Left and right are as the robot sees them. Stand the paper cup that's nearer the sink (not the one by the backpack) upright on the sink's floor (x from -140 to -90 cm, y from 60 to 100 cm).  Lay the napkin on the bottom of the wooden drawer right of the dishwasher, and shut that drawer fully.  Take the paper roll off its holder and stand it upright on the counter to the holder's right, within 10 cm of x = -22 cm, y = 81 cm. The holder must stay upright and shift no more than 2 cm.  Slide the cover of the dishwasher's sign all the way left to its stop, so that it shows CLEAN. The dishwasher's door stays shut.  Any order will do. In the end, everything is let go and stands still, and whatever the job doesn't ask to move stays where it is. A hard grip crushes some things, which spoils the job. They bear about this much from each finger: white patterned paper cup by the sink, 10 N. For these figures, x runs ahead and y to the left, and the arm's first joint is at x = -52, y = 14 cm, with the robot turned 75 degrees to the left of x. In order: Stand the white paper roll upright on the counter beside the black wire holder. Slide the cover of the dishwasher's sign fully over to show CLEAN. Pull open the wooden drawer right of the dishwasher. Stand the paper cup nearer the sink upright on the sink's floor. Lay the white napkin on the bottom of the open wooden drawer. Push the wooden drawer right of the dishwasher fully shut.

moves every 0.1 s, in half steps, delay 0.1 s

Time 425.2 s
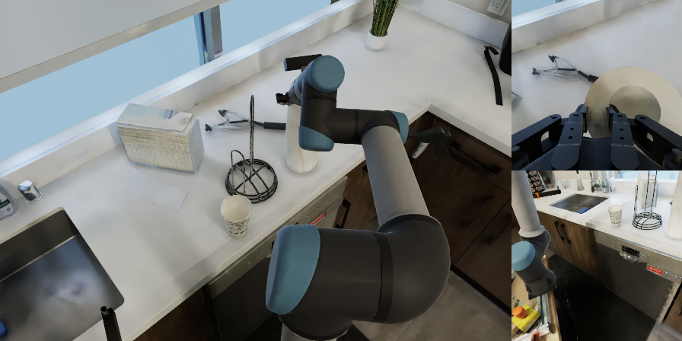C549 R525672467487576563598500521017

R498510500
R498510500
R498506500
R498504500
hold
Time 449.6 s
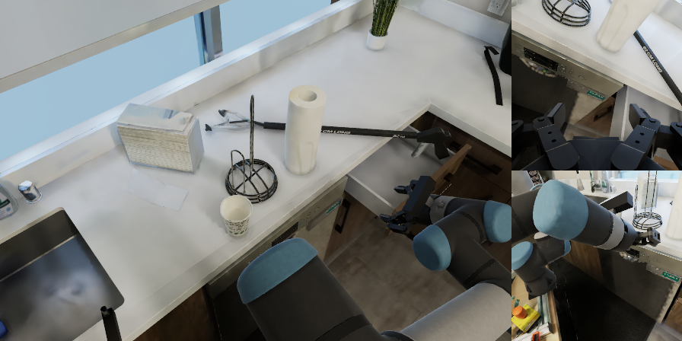C549 R580700399459568561553463576075

R365454474476490513510
R364460476475486511500
R360474480477482509500
R358480482477480509500
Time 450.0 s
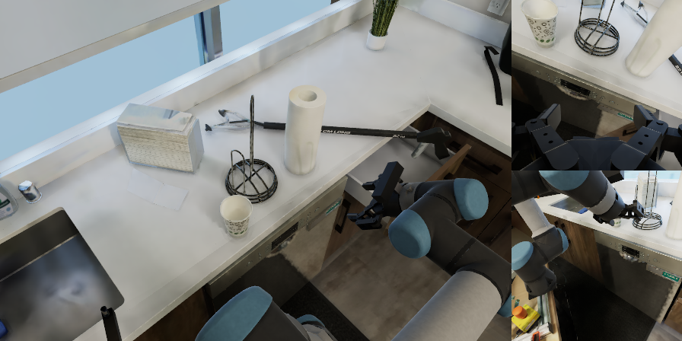C549 R554693394450573546549480585084

R355492485477478507500
R353496487475476507500
R354510495478478505500
R359518503482480504500
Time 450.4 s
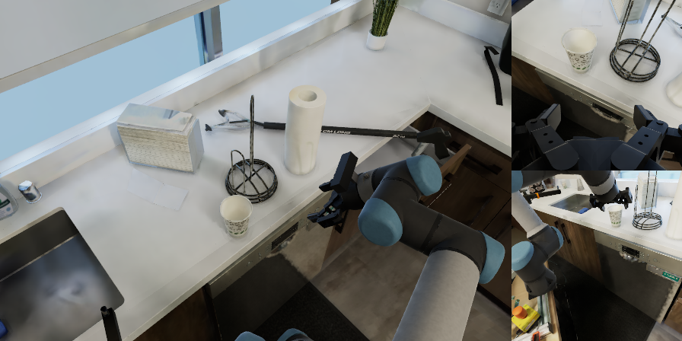C549 R528692392441576527537495593084

R371538515488488504500
R380552526494494503500
R413548526
R438536518
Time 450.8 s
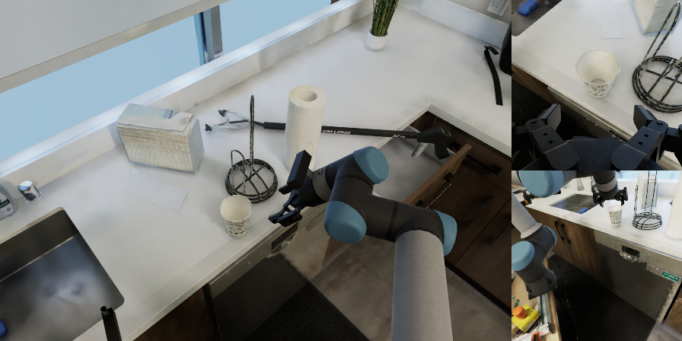C549 R506699396439576521532499595084

R473518508
R486512504
R498506500
R500504500
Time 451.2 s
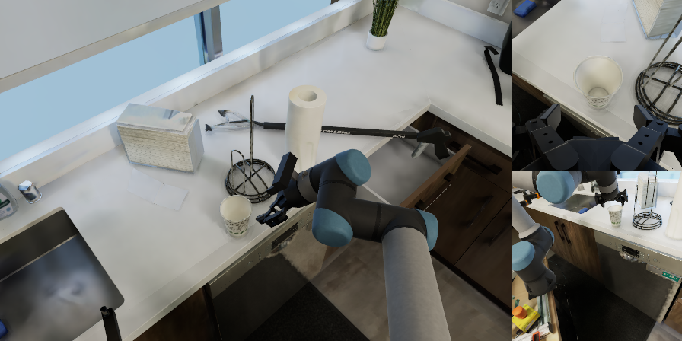C549 R503701397439576521532499595084

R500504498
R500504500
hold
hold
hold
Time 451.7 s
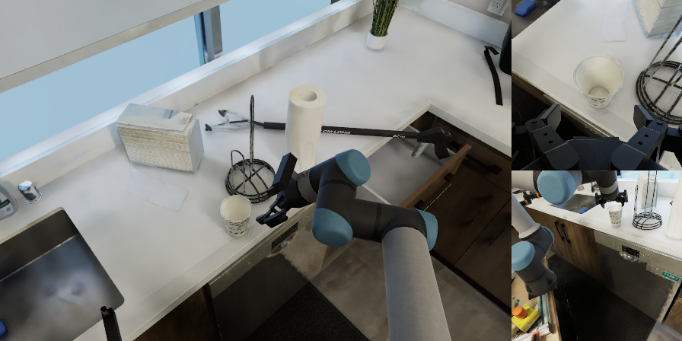C549 R503702397439576521532500595084

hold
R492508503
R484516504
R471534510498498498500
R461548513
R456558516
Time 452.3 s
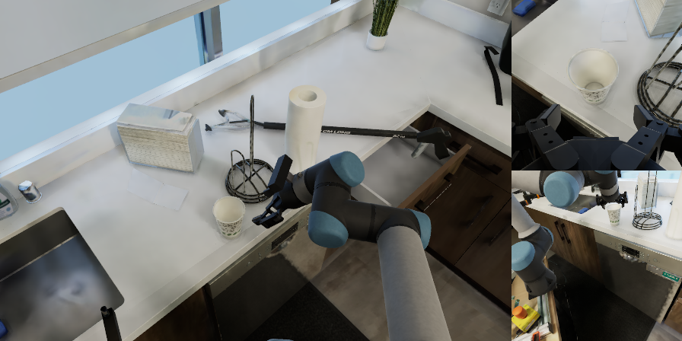C549 R498706399439577520531500595084

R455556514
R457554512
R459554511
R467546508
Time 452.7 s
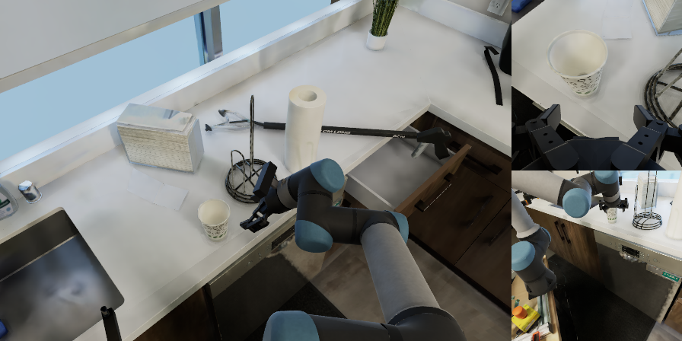C549 R490716401439577520531500595084

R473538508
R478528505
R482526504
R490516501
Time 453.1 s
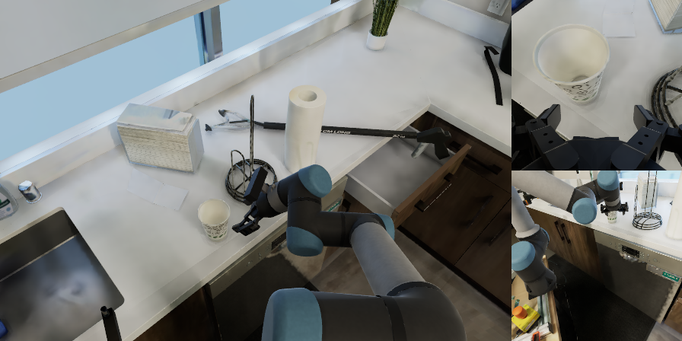C549 R486721403439577520531500595084

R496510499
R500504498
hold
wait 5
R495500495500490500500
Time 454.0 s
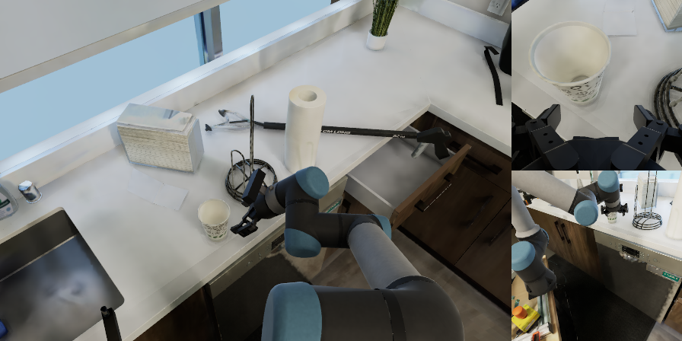C549 R485723403439577520531500595084

R492500489500480500500
R486500484500468500500
R483500482500462502500
R466498488500470502500
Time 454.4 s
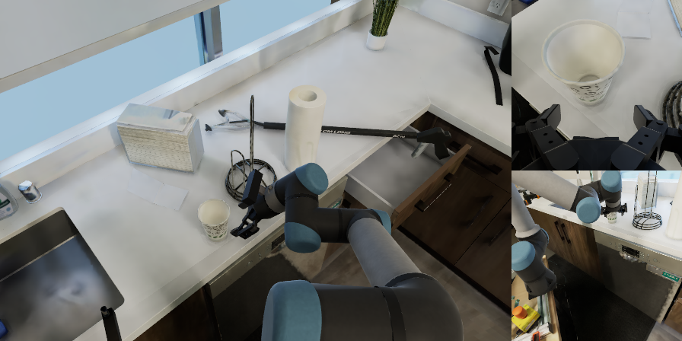C549 R483723400437577509514501599084

R453498496500482502500
R444498503500494500500
R448498505
R456496506
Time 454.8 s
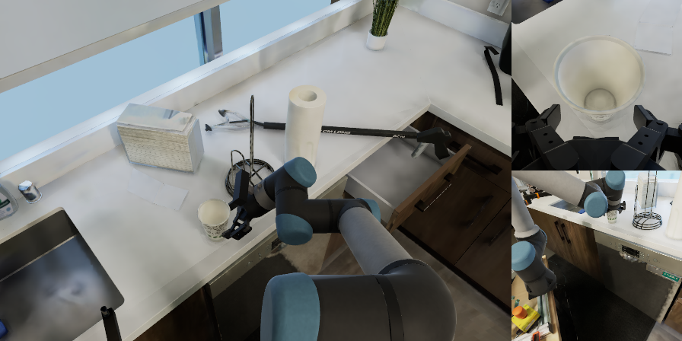C549 R475723399436577503506501600084

R466496504
R482496504
R492496503
R498496502
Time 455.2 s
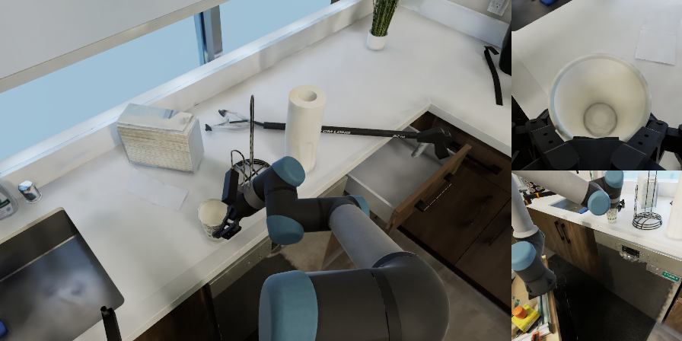C549 R470723399436577503506501600084

R498498502
R501498504
R501498504
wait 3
R500498500500500500491
R500498500500500500491
R502498500500500500492
hold
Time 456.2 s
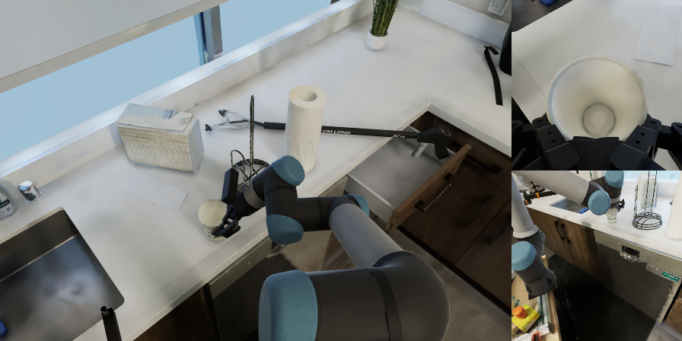C549 R470723400436577503506501600075

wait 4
R500492500
R500484500
R500466500
R500456500
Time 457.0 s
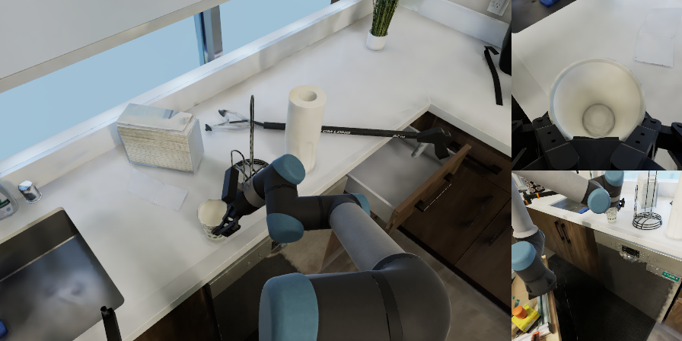C549 R470720400436577503506501600075

R500442500
R500438500
R500448500
R500464502
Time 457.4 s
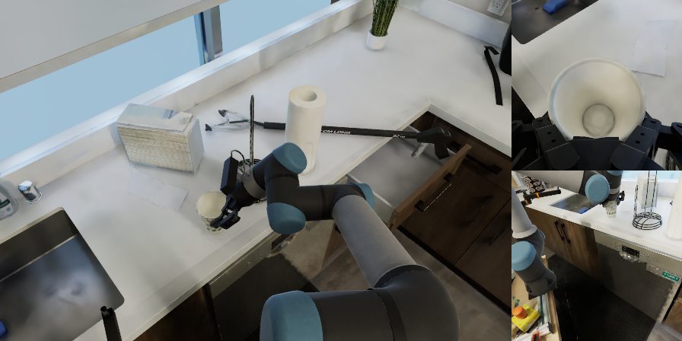C549 R470710400436577503506501600075

R500484502
R500492502
hold
hold
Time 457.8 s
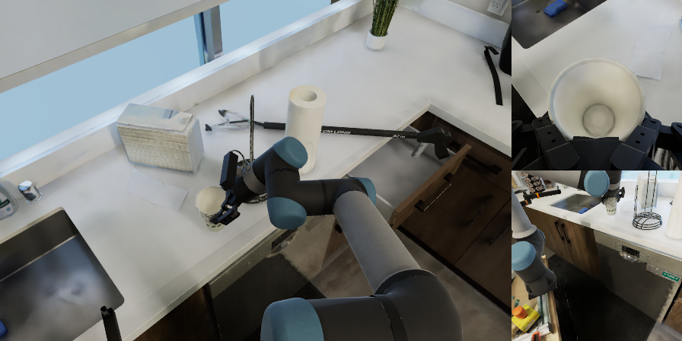C549 R470708400436577503506501600075

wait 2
R489500495500496500500
R476500489500492500500
R445500477500482500500
R421502466500476500500
R395502457500468500500
R387504454500464500500
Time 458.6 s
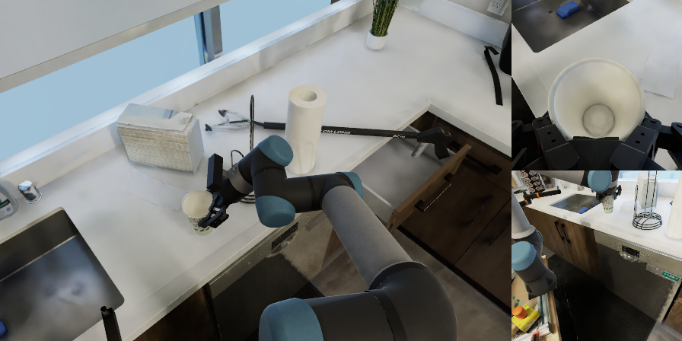C549 R458707395436577495492500600075

R381504453500462500500
R383504451500462500500
R383504451498464500500
R383504451498464500500
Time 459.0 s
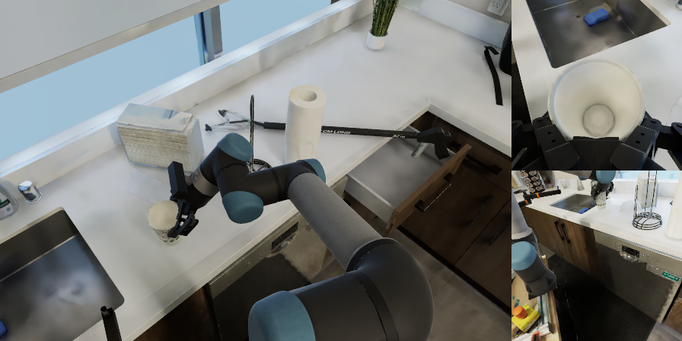C549 R437707386439577480469500595075

R384504449498464500500
R384504447500464500500
R386506445500468500500
R386508445500470500500
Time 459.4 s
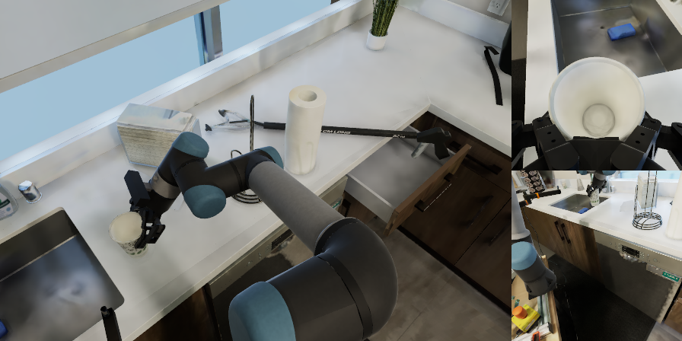C549 R416707377445577468449499586075

R389510442498474500500
R389510440498474500500
R391510436498478500500
R390510434500478498500
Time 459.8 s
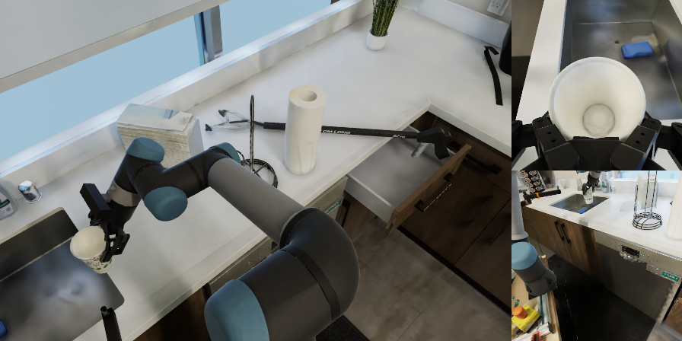C549 R396708367450577459436499577075

R392510434500480498500
R392512434500480498500
R393512436498480500500
R392514434498480500500
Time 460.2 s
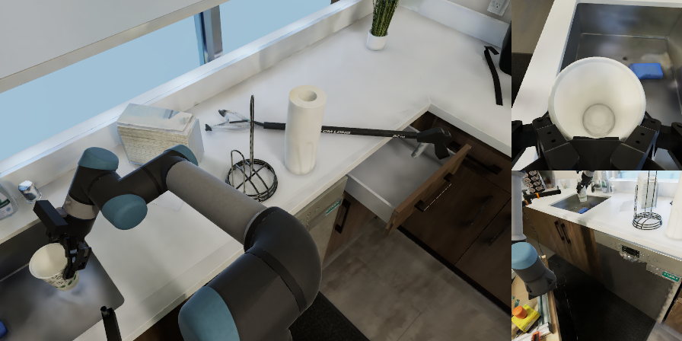C549 R376708356456577454427499568075

R399520439498480500500
R408528442500482498500
R432554457500486498500
R451574468500492498500
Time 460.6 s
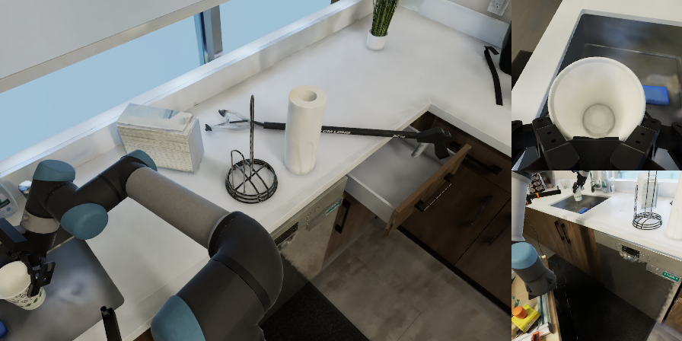C549 R359712346462577449419499559075

R478594483
R489602489
R499584494
R499562494
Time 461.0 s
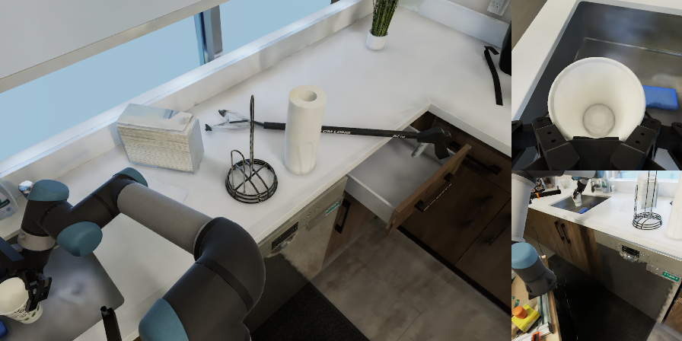C549 R356728344462577449419499558075

R501532494
R501520494
R501510494
R499510496
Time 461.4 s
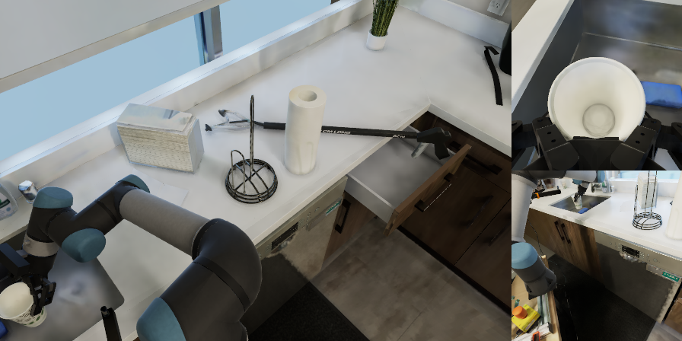C549 R356730344462577449419499558075

R499510496
R499508496
R502504498
R500502498
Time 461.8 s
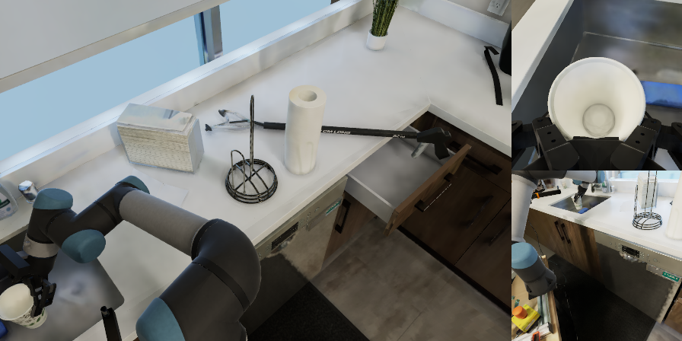C549 R356731344463577448419500558075

hold
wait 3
R500512500
R500524500
R500556500
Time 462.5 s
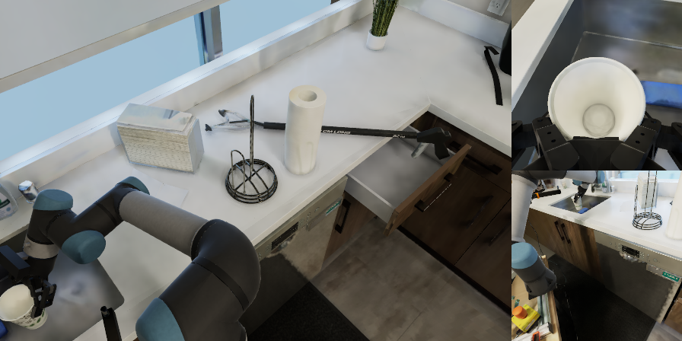C549 R356733344463577448419500558075

R500580500
R500600500
R500602500
R502594498
